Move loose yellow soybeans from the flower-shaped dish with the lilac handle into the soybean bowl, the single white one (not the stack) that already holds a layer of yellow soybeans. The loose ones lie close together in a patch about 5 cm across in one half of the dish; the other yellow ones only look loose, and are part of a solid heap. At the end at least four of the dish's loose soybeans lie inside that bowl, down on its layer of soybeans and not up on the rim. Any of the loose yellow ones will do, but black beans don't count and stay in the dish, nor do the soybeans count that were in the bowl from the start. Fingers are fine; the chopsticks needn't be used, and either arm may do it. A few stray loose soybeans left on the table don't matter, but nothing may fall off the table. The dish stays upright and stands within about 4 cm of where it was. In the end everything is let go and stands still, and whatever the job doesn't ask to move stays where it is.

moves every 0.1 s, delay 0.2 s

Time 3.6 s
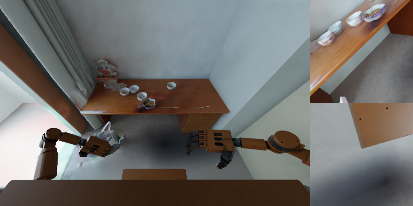C547 R585674298537588470527459413114e679592241 L402694340469526592595501532121e389641247 E500547

R498498501
R497498501
R498498501
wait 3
Re500500500
R498498503501500501500e500500500
R496497506502501502500e500501500
R493496510503503503500e499501500
R491494513504503503500e499502500
R491492516505504504500e499502501
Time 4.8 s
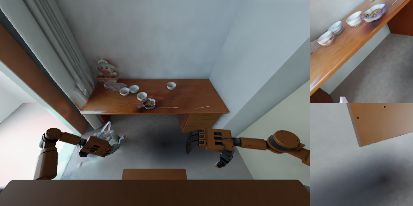C547 R583673300534590472527462411114e679592241 L402694340469526592595501532121e389641247 E500547

R490491519506505505500e499502500
R490489522506506505500e498504500
R491489524506507505500e498504501
R492489526507508505500e498504501
